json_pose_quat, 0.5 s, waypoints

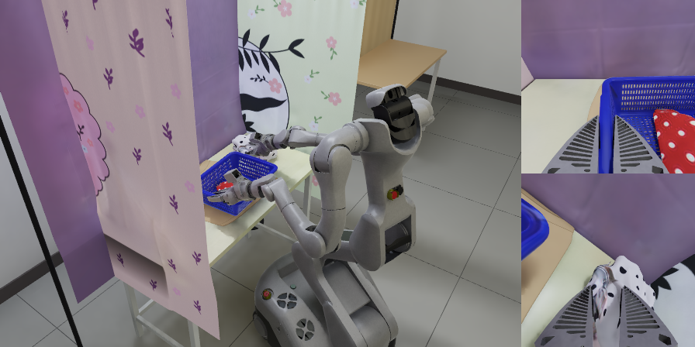R 652 -17 71, 84 5 -54, 44 -66 61, 48. L 384 360 100, 81 30 -51, 35 -94 0, 23. Base. Camera -993 1107 1282, 67 -48 -56, -59 -81 0
{"right": {"position": [0.652, -0.017, 0.071], "rotation": [0.175, 0.795, 0.374, 0.444], "gripper": 0.048}, "left": {"position": [0.384, 0.360, 0.100], "rotation": [0.085, -0.856, -0.154, -0.487], "gripper": 0.023}, "base": [0.000, 0.000, 0.000]}

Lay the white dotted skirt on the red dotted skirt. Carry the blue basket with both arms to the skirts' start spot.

{"right": {"position": [0.651, -0.016, 0.069], "rotation": [0.173, 0.798, 0.375, 0.439], "gripper": 0.000}, "left": {"position": [0.384, 0.360, 0.099], "gripper": 0.000}}
